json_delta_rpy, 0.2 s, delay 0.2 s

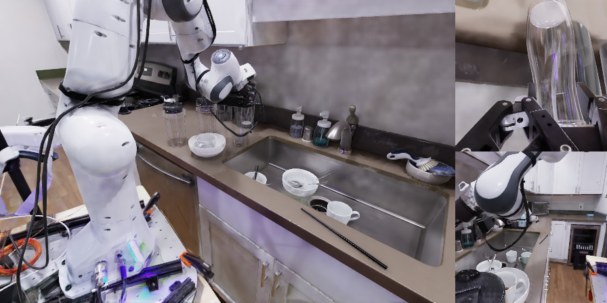R 677 300 193, 67 36 -66, -47 88 0, 48. Camera -25 -493 480, 53 71 -47, 80 -60 -1

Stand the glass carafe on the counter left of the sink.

{"arm": {"position": {"x": 0.7, "y": 3.8, "z": -17.4}, "rotation": {"roll": -0.1, "pitch": 0.2, "yaw": 0.4}, "grip": 0.09}}
